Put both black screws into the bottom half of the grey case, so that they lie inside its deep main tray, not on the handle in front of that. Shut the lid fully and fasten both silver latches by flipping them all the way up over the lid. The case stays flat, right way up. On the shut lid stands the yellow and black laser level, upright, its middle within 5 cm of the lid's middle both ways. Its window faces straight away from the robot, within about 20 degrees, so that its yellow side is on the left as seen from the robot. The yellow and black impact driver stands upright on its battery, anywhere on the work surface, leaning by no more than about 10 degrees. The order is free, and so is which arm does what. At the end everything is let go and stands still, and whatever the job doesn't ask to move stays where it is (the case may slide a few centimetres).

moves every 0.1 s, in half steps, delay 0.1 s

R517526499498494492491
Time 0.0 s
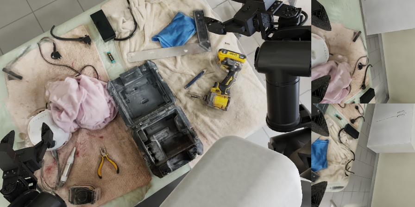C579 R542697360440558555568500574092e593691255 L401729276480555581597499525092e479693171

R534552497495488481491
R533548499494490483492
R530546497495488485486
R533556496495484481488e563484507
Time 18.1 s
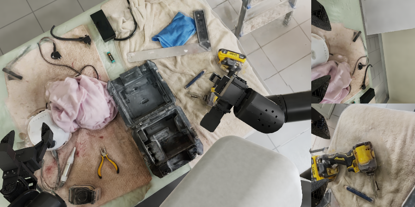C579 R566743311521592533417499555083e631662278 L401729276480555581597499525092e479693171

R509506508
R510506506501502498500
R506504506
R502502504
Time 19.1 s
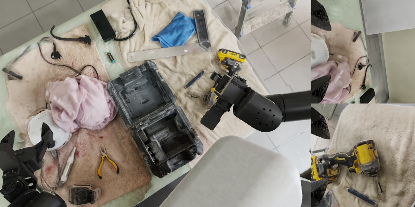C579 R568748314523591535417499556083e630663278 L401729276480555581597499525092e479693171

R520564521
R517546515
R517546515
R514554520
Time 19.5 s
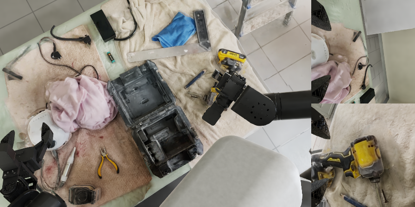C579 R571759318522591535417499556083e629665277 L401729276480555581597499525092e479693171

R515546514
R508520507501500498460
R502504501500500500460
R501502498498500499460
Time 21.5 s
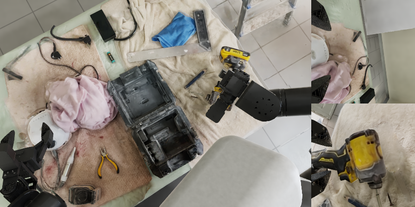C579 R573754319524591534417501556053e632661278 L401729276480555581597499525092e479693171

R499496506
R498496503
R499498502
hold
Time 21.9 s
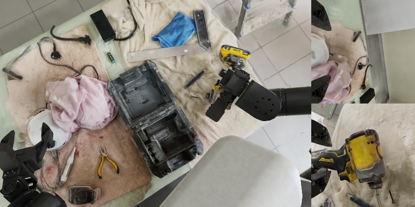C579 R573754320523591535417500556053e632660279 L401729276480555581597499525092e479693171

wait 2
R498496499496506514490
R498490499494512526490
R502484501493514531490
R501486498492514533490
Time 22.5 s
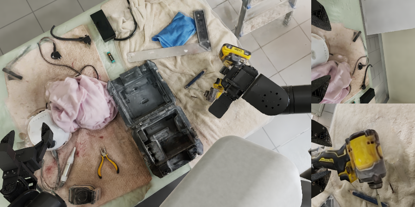C579 R572752320507595529424487563053e638652279 L401729276480555581597499525092e479693171

R502486497491514532490
R504486498490516529490
R502486501490516529490
R498484499489514531490
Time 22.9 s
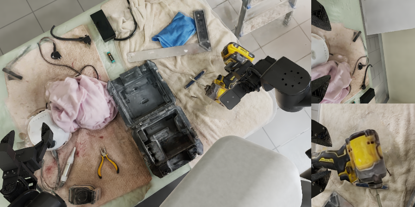C579 R572749320488597522437476574053e643638281 L401729276480555581597499525092e479693171

R497484498487512530490
R498486499487512530490
R502488501485514529490
R505488503484514528490
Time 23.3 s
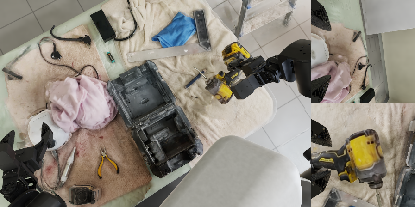C579 R570746319471594515449471581053e644624284 L401729276480555581597499525092e479693171

R503488502484514528490
R505490499483514529490
R510494494479514527460
R516500493478516524474
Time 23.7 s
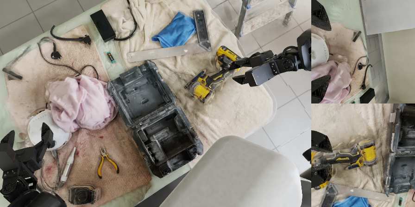C579 R568742320451587508463471588013e643615286 L401729276480555581597499525092e479693171

R500500500500500500487
R500500500500500500500
R486490492494502510500
R512508495495504501500
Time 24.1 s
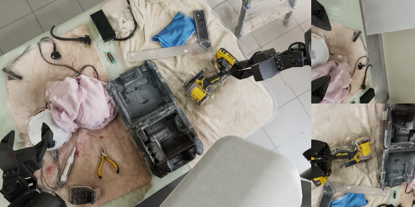C579 R568741322447585507465471589000e643615286 L401729276480555581597499525092e479693171

R506508490
R504506489
R505506491
R505506491
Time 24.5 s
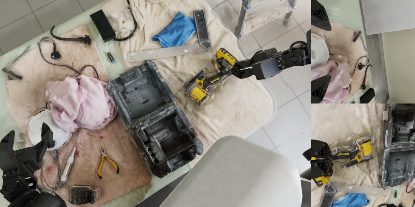C579 R568741321447585507465471589000e643615286 L401729276480555581597499525092e479693171

R504504493
R502502492
R500502496
hold
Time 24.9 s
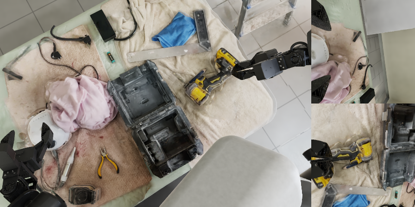C579 R568741320447585506466472590000e643616286 L401729276480555581597499525092e479693171

hold
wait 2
R492504498502500485514
R484508495501500470514
R463498492502498469526
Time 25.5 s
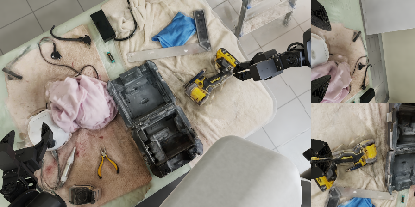C579 R569744320462592506462478590012e643623285 L401729276480555581597499525092e479693171

R461498495504498470519
R456496495503498472526
R458498496503500472519
R456500495503500472526
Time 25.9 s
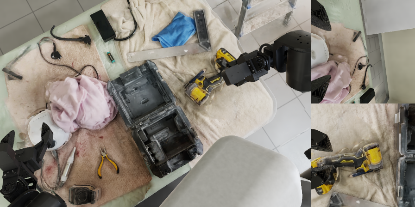C579 R565745319484598508458486589037e641640283 L401729276480555581597499525092e479693171

R458502492503498472519
R462502494502498473526
R473504495503498476519
R479504499502498480512
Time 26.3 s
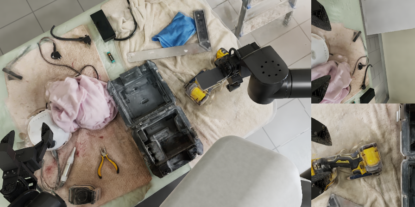C579 R560746317505599509455494589065e629657286 L401729276480555581597499525092e479693171

R488502500502500489500
R491502504502500489515
R492502502502500485514
R487504499502500485511
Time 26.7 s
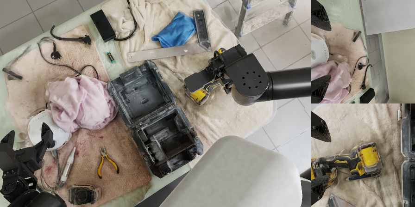C579 R558746317515598509454498589079e620661290 L401729276480555581597499525092e479693171

R487504499500500484505
R490502501502500489500
R495498504
Re494492510
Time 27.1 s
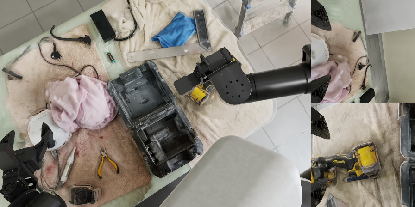C579 R556747316522597510453502588083e613663293 L401729276480555581597499525092e479693171

Re495492509
R498498503
hold
hold
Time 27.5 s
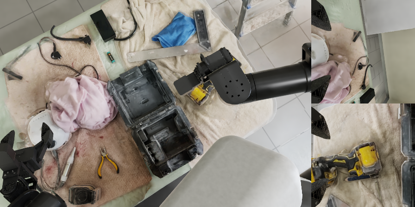C579 R556747317522597510453501588083e613662293 L401729276480555581597499525092e479693171

hold
hold
hold
hold
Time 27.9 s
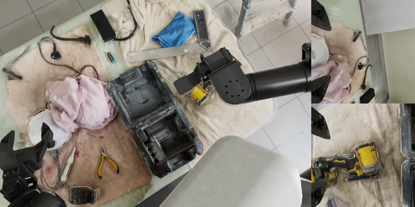C579 R556748317522597511454501589083e613663293 L401729276480555581597499525092e479693171

R506528506
R512558512501496498500
R512546503
R513546501
R512560507
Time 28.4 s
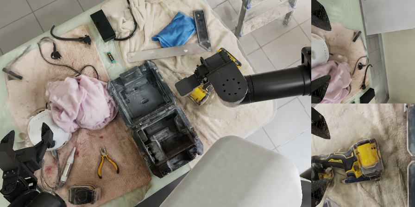C579 R558758319522597512452500588083e612666290 L401729276480555581597499525092e479693171

R519566504
R512540500
R505514499500500500460
R498502499499500502460
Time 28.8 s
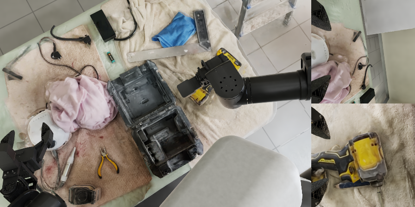C579 R560765320523597511453501588069e612668288 L401729276480555581597499525092e479693171

R499500497499498502460
R498500499500498500460
R501502498498498499460
R501500498498500499460
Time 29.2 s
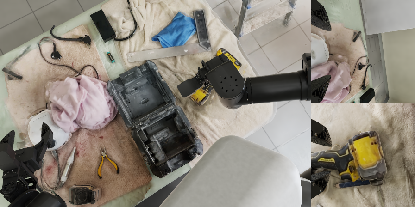C579 R560765320522597511452501588053e613668288 L401729276480555581597499525092e479693171

R501500498500500500460
R501482498
R500464500
R497442510
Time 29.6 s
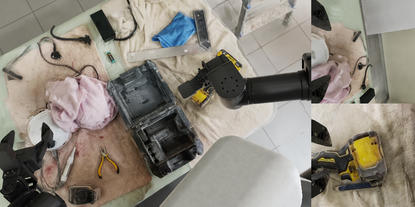C579 R561763316524597508452505587053e613666289 L401729276480555581597499525092e479693171

R490426524507500504490
R490450520505500503490
R493480516
R495492513
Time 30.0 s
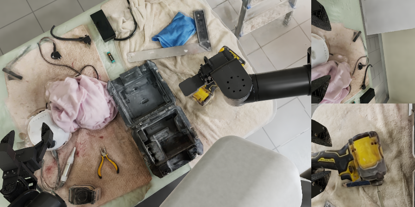C579 R561755318523597509451503587053e615663291 L401729276480555581597499525092e479693171

R495492513
R495492513
R495490513
R496492511
R496494507
R500496504
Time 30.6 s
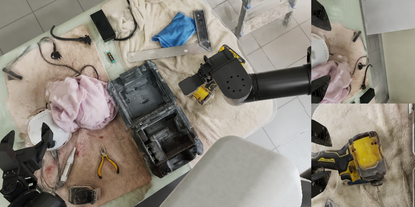C579 R560754319523597511452502588053e615663291 L401729276480555581597499525092e479693171

R498498503
hold
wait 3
R502494501502508515490
R499488502505514531490
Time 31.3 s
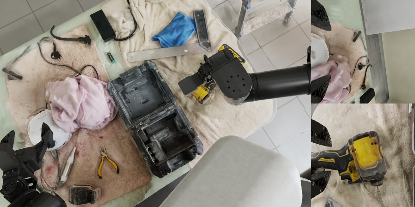C579 R559753320515598512455496589053e620662289 L401729276480555581597499525092e479693171

R504482500503518534490
R505484496501516533490
R502484497503516534490
R499482497502516536490
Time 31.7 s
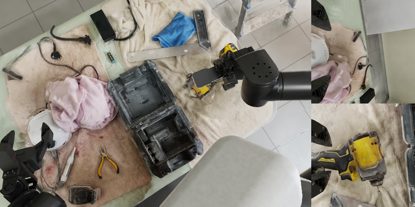C579 R560751320495599513468486594053e631658282 L401729276480555581597499525092e479693171

R500482496499514537490
R503482499499514537490
R503482502498516534490
R502482501497514536490
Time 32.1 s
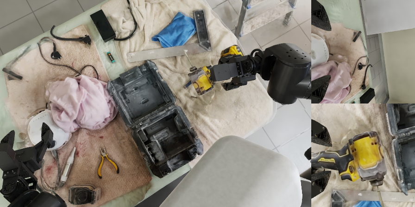C579 R559747320471595515483480597053e643653271 L401729276480555581597499525092e479693171

R502482501496514537490
R506484501495516536490
R506484501493516535490
R500482500493514535490
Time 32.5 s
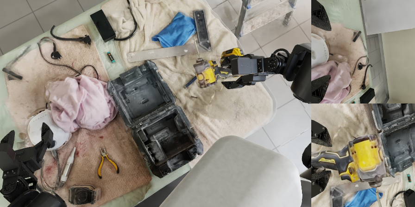C579 R560744321449585515499481598052e648652257 L401729276480555581597499525092e479693171

R499480502494512538490e500526430
R497478501493512540490e493530438
R498478503491514539490
R495476504490512541490
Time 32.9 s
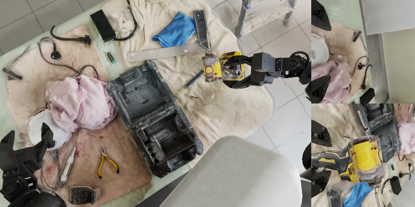C579 R561741321431570516512489599052e648657246 L401729276480555581597499525092e479693171

R494474506490510541490
R495472509490510541490
R494470510492508542490
R495470509490508541490
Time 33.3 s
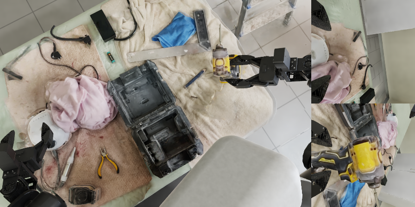C579 R562738322416551516520502598052e644663241 L401729276480555581597499525092e479693171

R497474510489508542490
R497472512489506542490e458548500
R498480515489506542490
R500484519492506542490
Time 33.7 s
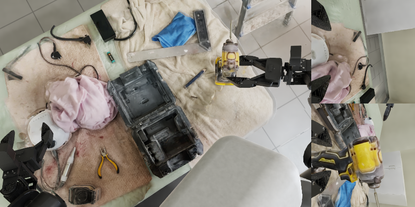C579 R563736322406529515521519596052e636672241 L401729276480555581597499525092e479693171

R500502516495504527490
R497514512501502514490
R497512510502500508490
R495508509503500507490
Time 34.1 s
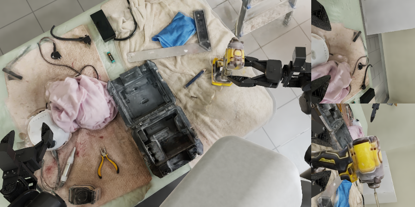C579 R564741324403519516520526594052e628678245 L401729276480555581597499525092e479693171

R496502507505500508490
R495494504504500505490
R495494504
R496498502
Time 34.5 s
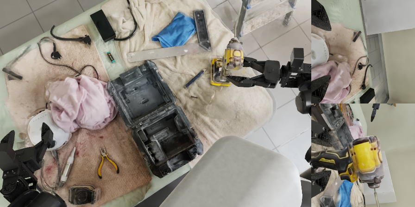C579 R564743324403518516520525595052e625680247 L401729276480555581597499525092e479693171

R495502501
R496506500
R498510499
R499508497
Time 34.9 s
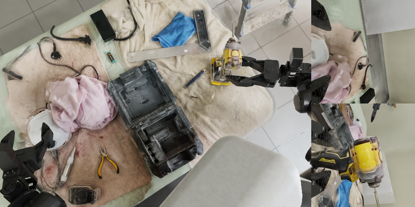C579 R563743325403517515519523595052e624681249 L401729276480555581597499525092e479693171

R499506497499502502529
R500506496499502502529
R500504496499502502526
R500502496499502502512
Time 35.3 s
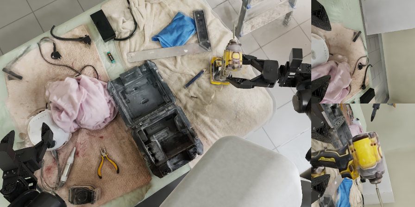C579 R563744325403516516520524595078e623681249 L401729276480555581597499525092e479693171

R500502496
R500502493
R500502496
hold
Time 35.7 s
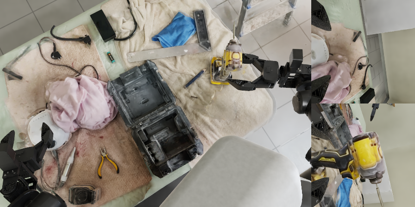C579 R563744325403516517520524595080e623681249 L401729276480555581597499525092e479693171

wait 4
R528494496
R557490490
R557494494
R555494486508502491500
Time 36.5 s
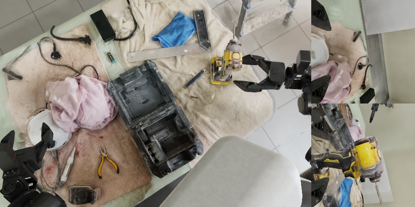C579 R571743323403516517520525595080e626680247 L401729276480555581597499525092e479693171

R559492475515504486500
R548494478512504488500
R519500460515504483493
R500502444522504476493
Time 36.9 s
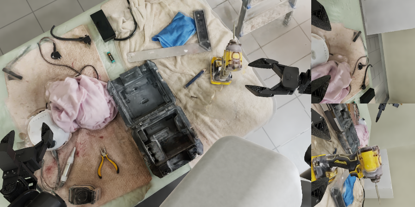C579 R579742319405523523526511596079e632675239 L401729276480555581597499525092e479693171

R491506425520500470488
R484506425518500469491
R479502429517498468488e521454410
R475506432513498466491e512454414
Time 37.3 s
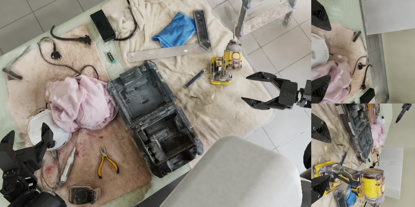C579 R574744303414543528526489596064e638666221 L401729276480555581597499525092e479693171

R469506447512498465488
R461508451509494466492
R453508465506492466489
R445508474504492465492
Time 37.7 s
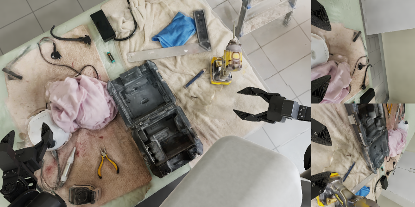C579 R567748295428563528518478596052e639660211 L401729276480555581597499525092e479693171

R441506490502492466489
R438506498499490467492
R438504507499488467490
R436502511498488468493
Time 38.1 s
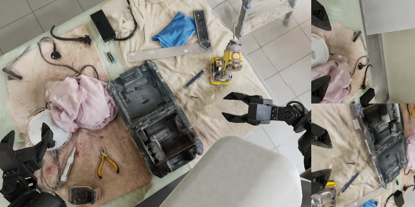C579 R557751294446581522505477597041e637664216 L401729276480555581597499525092e479693171

R438502514497486470491
R440502515494486471493
R444504520492486470491
R443504525491486472494
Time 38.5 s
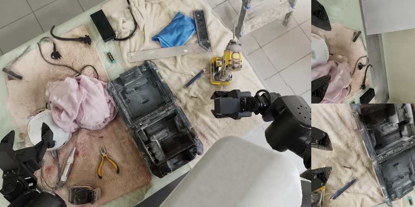C579 R549754296463592514493483598033e632674231 L401729276480555581597499525092e479693171

R455506529491488472492
R464506530491490476494
R473504526492492482500
R483504525497494486495
